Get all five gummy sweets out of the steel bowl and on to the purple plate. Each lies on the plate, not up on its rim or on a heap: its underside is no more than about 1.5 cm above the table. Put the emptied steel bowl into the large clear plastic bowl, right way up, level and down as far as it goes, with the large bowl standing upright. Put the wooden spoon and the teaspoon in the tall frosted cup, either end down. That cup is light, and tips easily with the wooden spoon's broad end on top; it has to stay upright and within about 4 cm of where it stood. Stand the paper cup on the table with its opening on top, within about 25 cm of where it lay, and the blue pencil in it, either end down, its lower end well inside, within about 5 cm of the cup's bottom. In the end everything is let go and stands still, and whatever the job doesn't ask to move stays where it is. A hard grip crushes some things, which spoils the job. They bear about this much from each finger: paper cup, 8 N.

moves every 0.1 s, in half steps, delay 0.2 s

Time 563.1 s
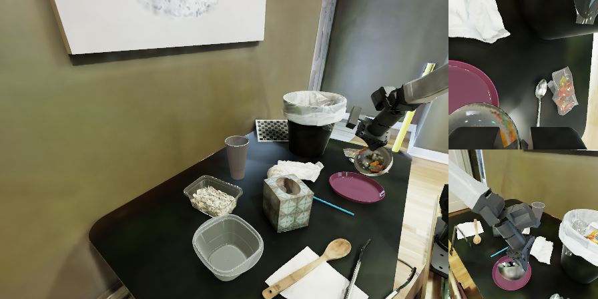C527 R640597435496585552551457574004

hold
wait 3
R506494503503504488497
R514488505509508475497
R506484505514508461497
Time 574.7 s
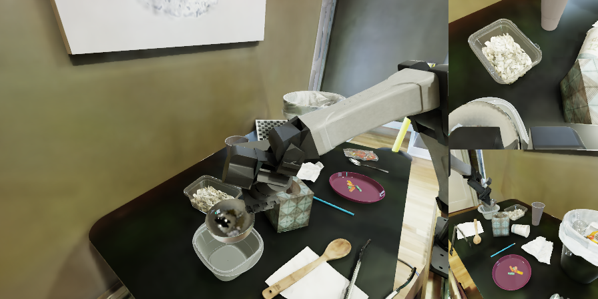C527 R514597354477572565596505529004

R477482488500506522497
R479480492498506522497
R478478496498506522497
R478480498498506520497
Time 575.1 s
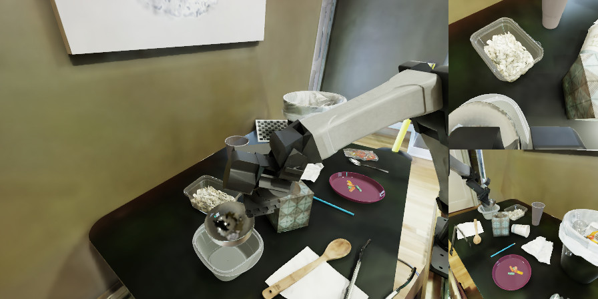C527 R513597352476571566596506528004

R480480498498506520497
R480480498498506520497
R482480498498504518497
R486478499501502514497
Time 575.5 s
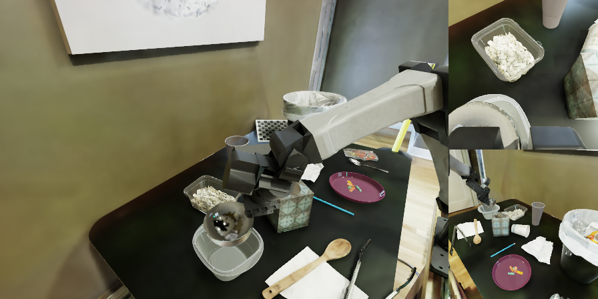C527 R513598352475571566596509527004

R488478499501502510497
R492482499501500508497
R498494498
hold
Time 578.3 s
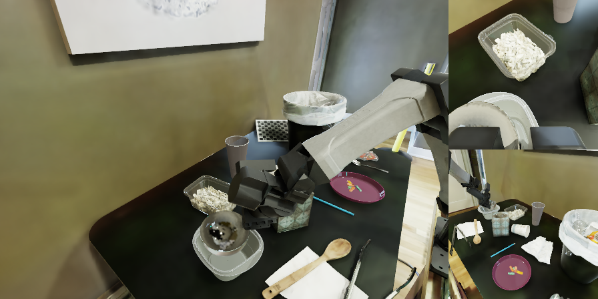C527 R510607352465567566593518531004

R502552498495498493497
R504554498495498491497
R506550499495498491497
R504546498495498491497
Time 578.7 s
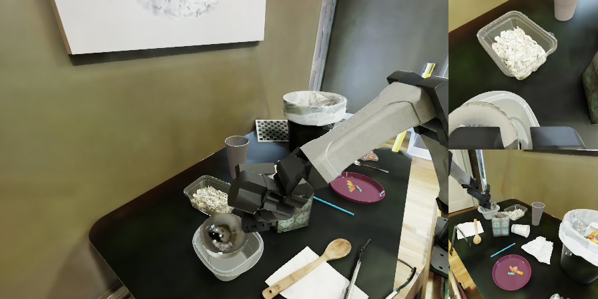C527 R510609352465567566593518531004

R502542498495498493497
R502540498495498493497
R502540498495498493497
R504540498495498493497
R504536498495498493497
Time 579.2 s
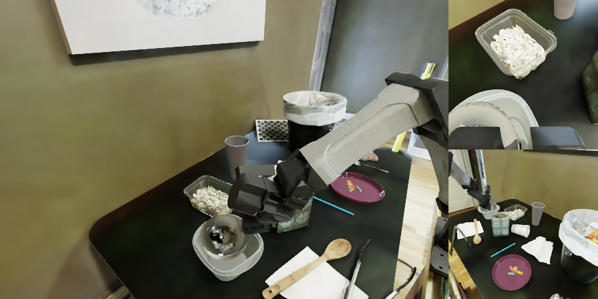C527 R510610352466567566594518531004

R504524500494498495497
R500508502
R498498504
R496496502
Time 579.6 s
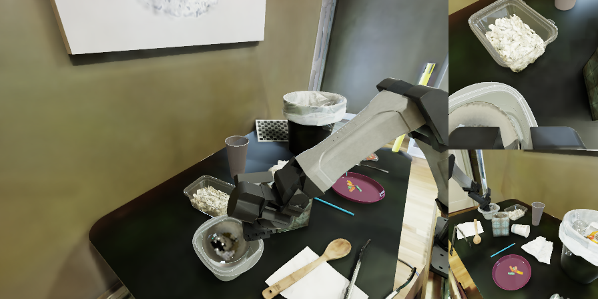C527 R511615352467570564594515531004

R498496500
R498496500
R498496500
R498496500
R498496500
R498496500
R498496500
R498496500
R498496500502500500514
R498496500502500500507
R498496500500500500506
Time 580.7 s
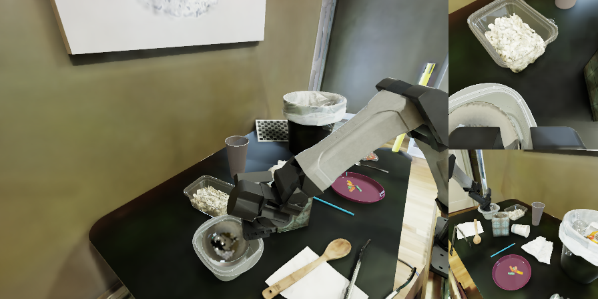C527 R511615352467570564594515531004

R500498500500500500494
R500498500500500500505
hold
hold
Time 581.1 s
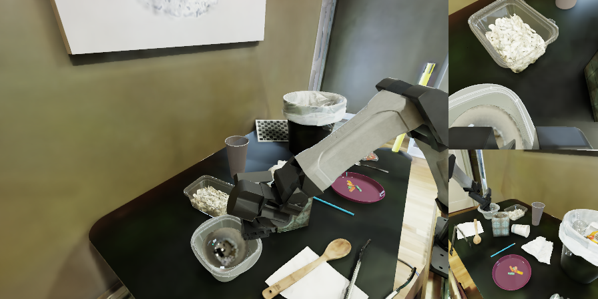C527 R510615352467570564594516531010

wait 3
R506486501500500498500
R512476501501500494500
R514460501
R516446502
R518432502
R522420502501500494500
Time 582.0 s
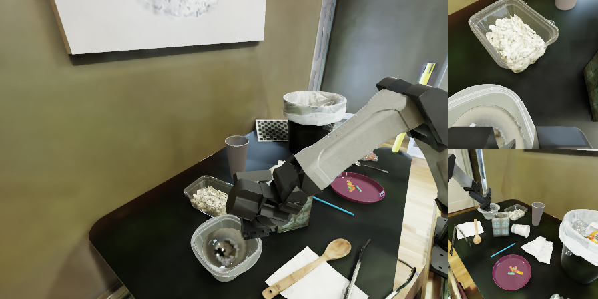C527 R510614352468570564594515531010

R522408500499498492500
R524404496497496490500
R535410495486490482500
R547418495474482475500
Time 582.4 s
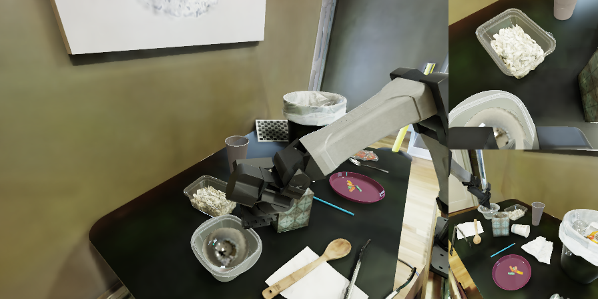C527 R510602352468570564594515531010

R560430502465478468500
R571440509459476464500
R578448508455474463500
R582452502453470463500
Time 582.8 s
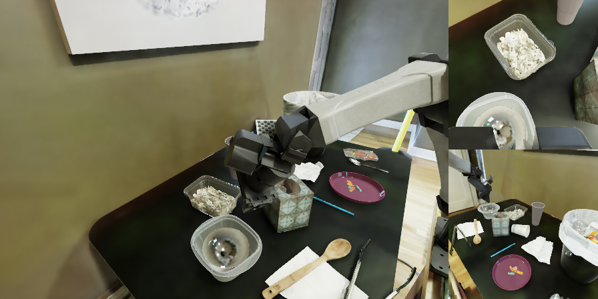C527 R512591354469579552592512536010

R583450496453470465500
R581446494453468467500
R569450497457472471500
R562462500460476474500
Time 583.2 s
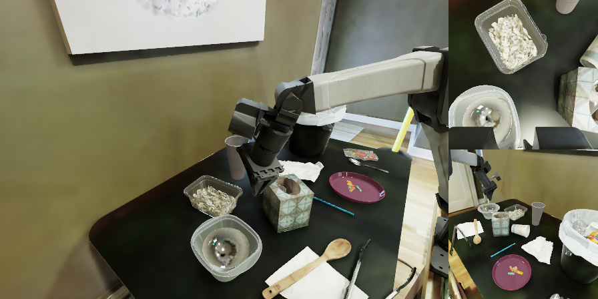C527 R519582359475591533590509544010

R551486497468482477500
R543510494474488477500
R537524488482490478500
R530524485486494482500
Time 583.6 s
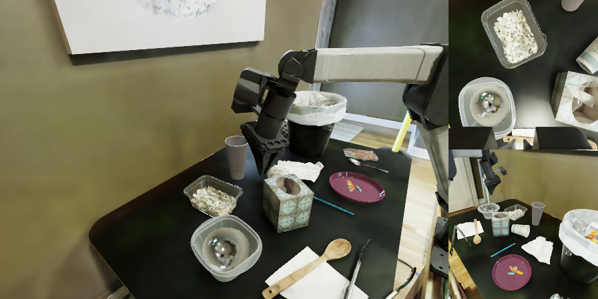C527 R522573363475595520586513549010

R523518486489496485500
R519516488491496487500
R519516490493498487500
R517518492493498489500
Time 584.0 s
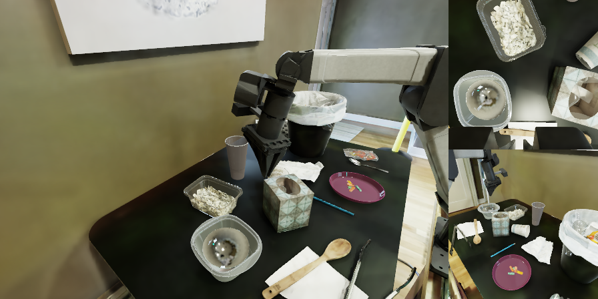C527 R524574362477596517586512550010

R515516493493498489500
R511512495495500493500
R506508499
hold
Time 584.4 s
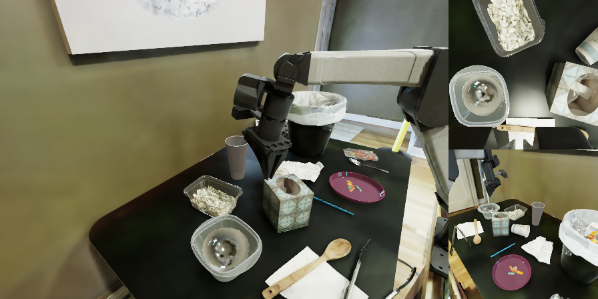C527 R526576361482597514586509551010

hold
hold
hold
R505502513498504498540
R508506523496508498540
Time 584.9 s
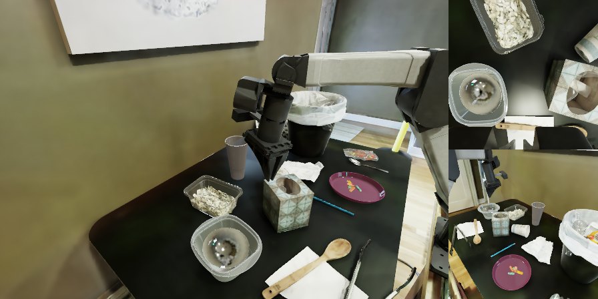C527 R526576361482598513586509551010

R513514548492516495540
R514520564490522495530
R514526576491524493517
R516526576490526495500
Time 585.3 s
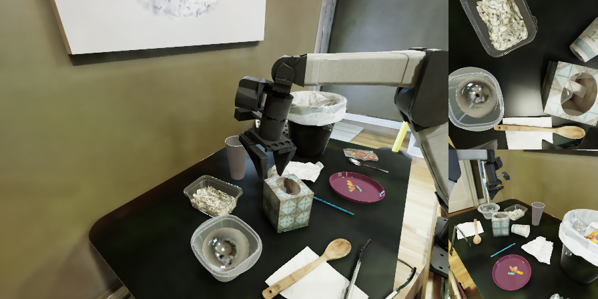C527 R528578367485598511589509545070

R515522572490524495500
R515520570490526497500
R511518571490526499500
R513518572490528499500
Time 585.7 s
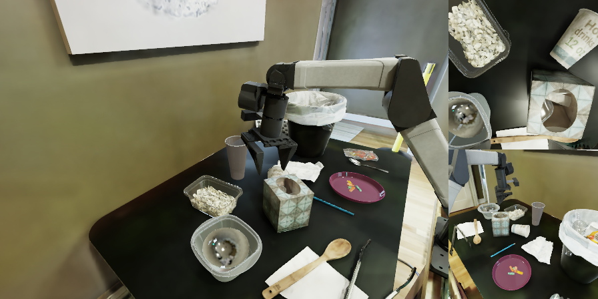C527 R531582381489599508595507532074

R513518574490530501500
R515520572492530501500
R517522570490532501500
R517524568490534501500
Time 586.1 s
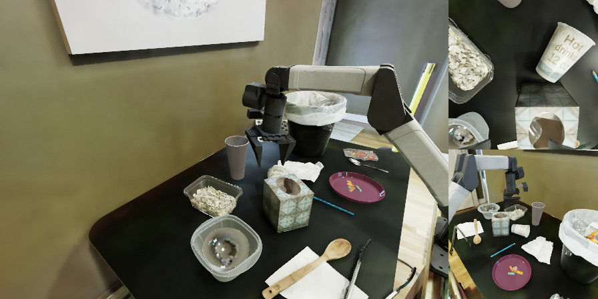C527 R535586395490599506598509517074

R518532564488538501500
R522540561486540499500
R523550549484542498500
R518552538484540498500
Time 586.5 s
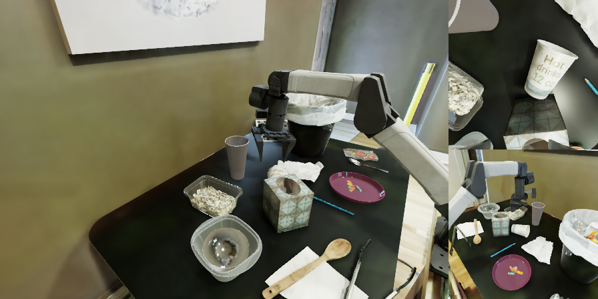C527 R539591407491600502600509500074

R512544523486532499500
R505544515486526497500
R501546506488522497500
R502542502488518497500
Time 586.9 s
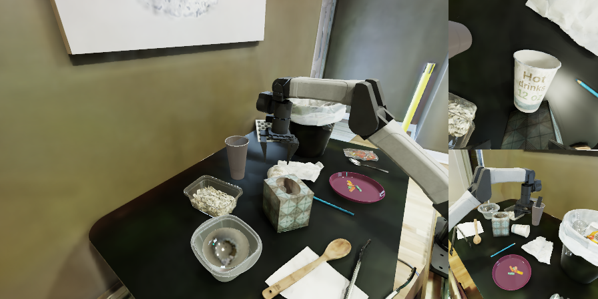C527 R544597413493600497598507483074

R504532504492516497500
R501528506494514499500
R499528506494512497500
R500530504494510497500
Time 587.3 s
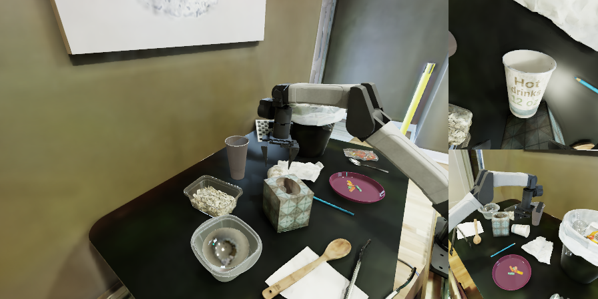C527 R545600413494600492597504477074

R500530502496510498500
R500524502496510498500
R500522504496510500500
R495514508500508502500
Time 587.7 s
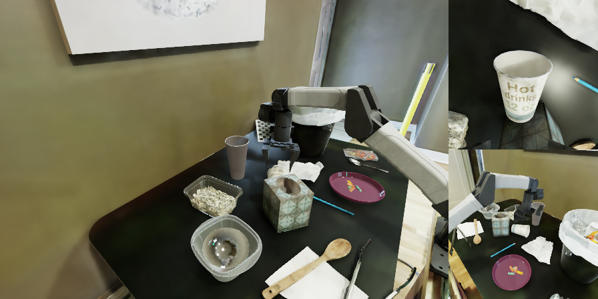C527 R547604412496599488597500474074

R495514508500508500500
R493516505500506500500
R491514505
R491514505
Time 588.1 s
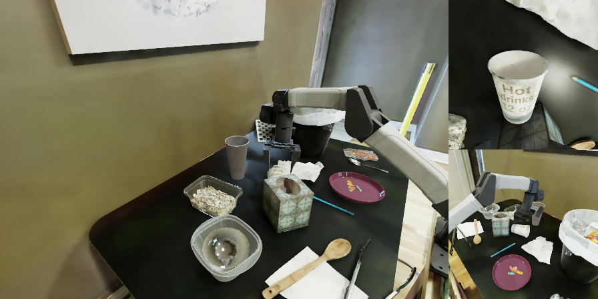C527 R547604412496599487596500472074

R491514505
R493510505
R493506507
R493502507
R493502505
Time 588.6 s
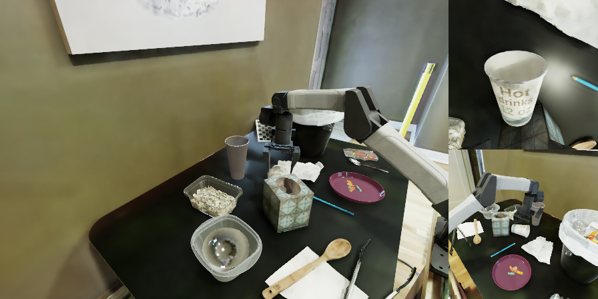C527 R547606412497599487596499471074

R496500504
hold
hold
hold
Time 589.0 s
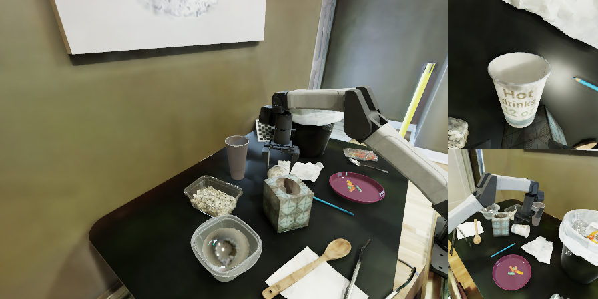C527 R546606413496599488595501470074

hold
R492512501504500502500
R483524504508502505500
R483540490506502505500
R482538484506502505500
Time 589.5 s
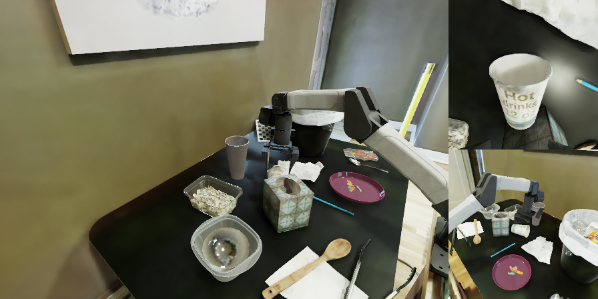C527 R546609413496599488595500470074

R480524482507500507500
R473502485511498509500
R475490493511496509500
R478484502511498509500
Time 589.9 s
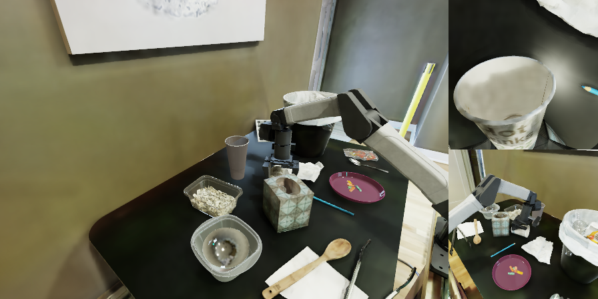C527 R547622408499599483595496468074

R481484512513498509500
R486488515511498507500
R489484513509498507500
R491484513507498507500
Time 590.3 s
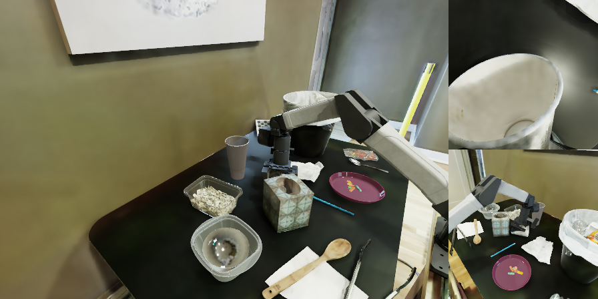C527 R546625408498599485595498469074

R493490513508498505500
R495494512506498503500
R495494508
R497500506
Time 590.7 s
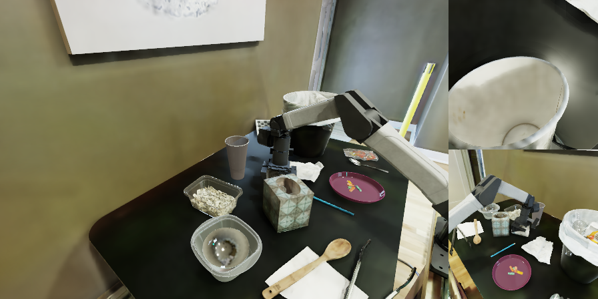C527 R545625409496599487595500469074

R499506506
R501506506
R502506504
R504504502
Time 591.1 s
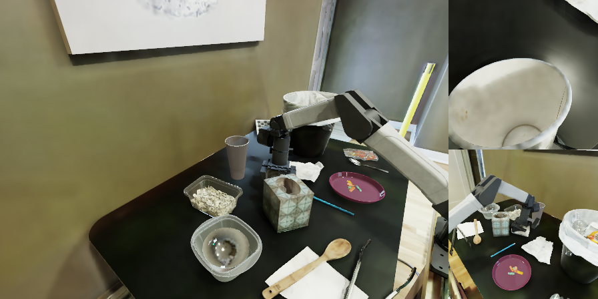C527 R544625410495599488595501469074

R506504501
R506504501
R506504501
R506504501
R506504501
R506504501
R506504501
R504504500
R504502500
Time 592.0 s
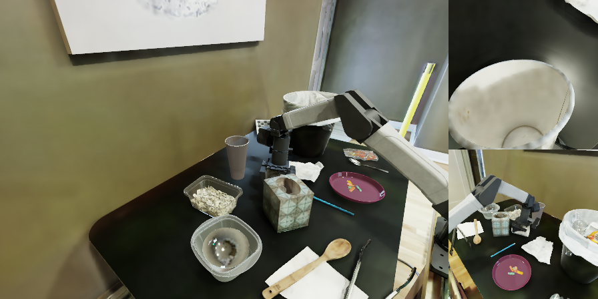C527 R544626410495599488595502469074

R504502500
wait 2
R502502500500500498495
R502500500500500500495
R502500500498500500495
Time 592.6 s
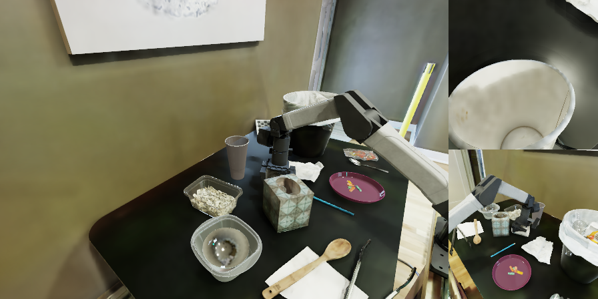C527 R545626410495599488595501470071

R502500500498500500495
R502500500498500500495
R502500500500500500495
R502500500500500498509
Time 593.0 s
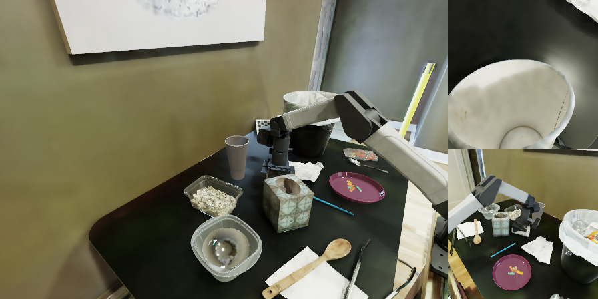C527 R544626410495599488595502470067

hold
hold
hold
hold
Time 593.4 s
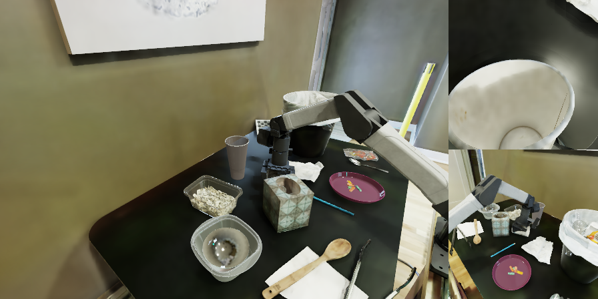C527 R545626410495599488595501470067

hold
R502486496498500498500
R505472494496500498500
R500456502499494506500
R493438509503488512500
R485436525510478525500
R476434538514472536500
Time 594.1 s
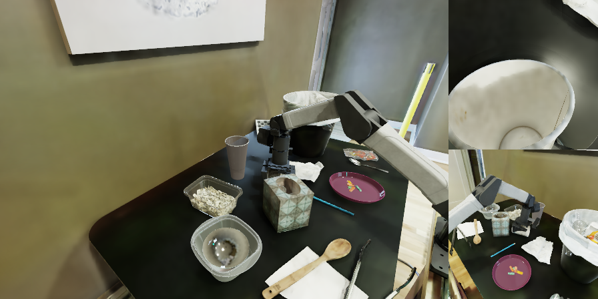C527 R546625410495599487596501472068

R473440544518466544500
R467440551521462552500
R462442554525458555500
R461442548526454557500
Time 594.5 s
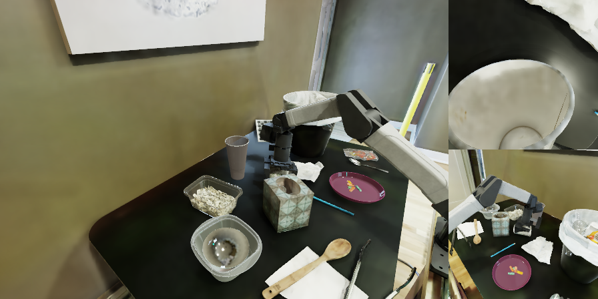C527 R547624415487598488598511484068

R464442541527452555500
R465440533527450555500
R463436528527450555500
R463432524529450555500
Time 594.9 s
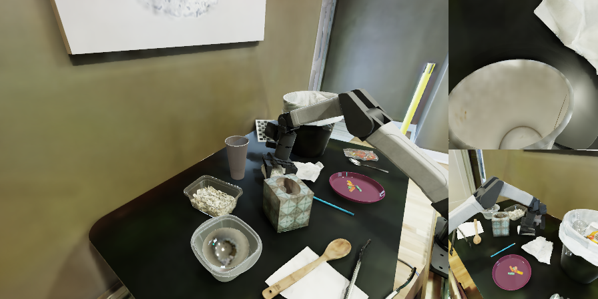C527 R547625420472595489596529504068

R464430518529448555500
R465430512527448553500
R463430506525446553500
R464430498525446553500
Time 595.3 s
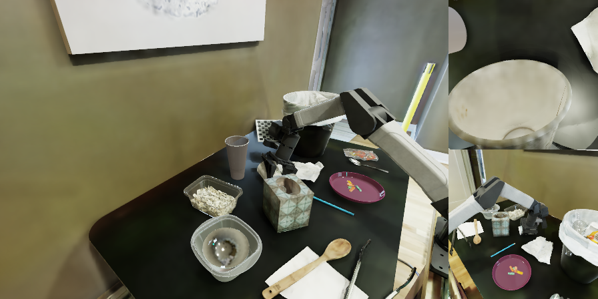C527 R547626421458590486586544526068

R467434491523446553500
R469436485521448552500
R467434489523448553500
R467432491523448553500
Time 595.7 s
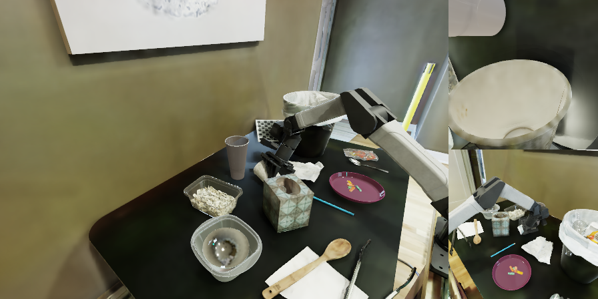C527 R546625419448582478568556547067

R465434492525450553500
R467438493525452553500
R466442495527454553500
R468448497527454553500
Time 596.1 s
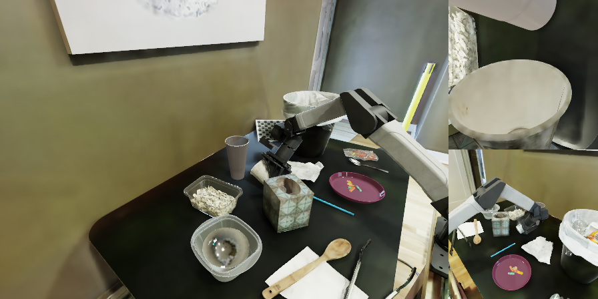C527 R544624418439574471544562564067

R466452499529458553500
R464456502531460553500
R461460506533464556500
R457464510537466556500
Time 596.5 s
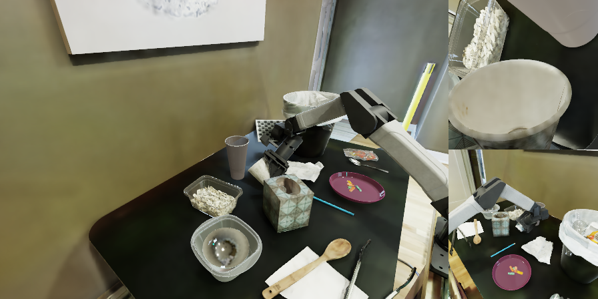C527 R542622417432565465518561577067

R454464513538470558500
R452460519542474561500
R449452523546476561500
R449444527548480563500
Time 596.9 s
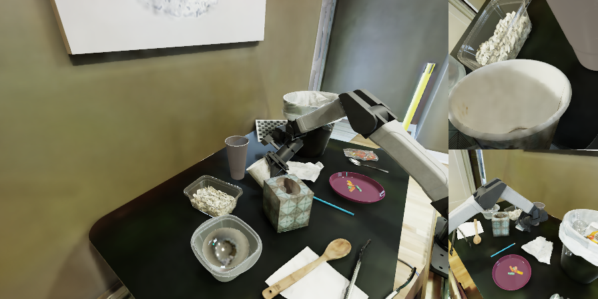C527 R539625417425555463496552585067

R447430531552482564496
R444422535556482566495
R443420528558484564500
R445418527558484564500
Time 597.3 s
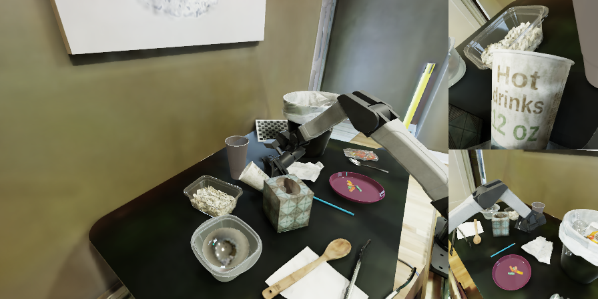C527 R536628417418544464481537591063

R454420517551486555500
R458420514545486549500
R465420511536488540500
R469424507529490533500
